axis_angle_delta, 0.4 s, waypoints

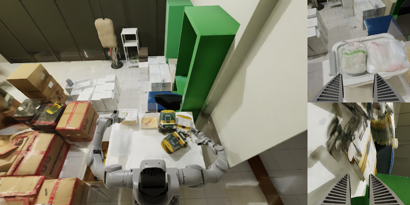R 551 -441 47, 83 42 -37, 32 18 93, 42. L 644 356 186, 59 -10 -80, -23 -97 -4, 69. Camera -113 -15 1388, 63 0 -78, -2 -100 -2

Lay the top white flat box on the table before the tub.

right position: 1.3 3.9 -0.6; rotation: 0.37 -0.73 -0.58 0.4; gripper: 4.4
left position: 8.8 0.4 0.8; rotation: -0.65 0.51 0.56 8.0; gripper: 8.7
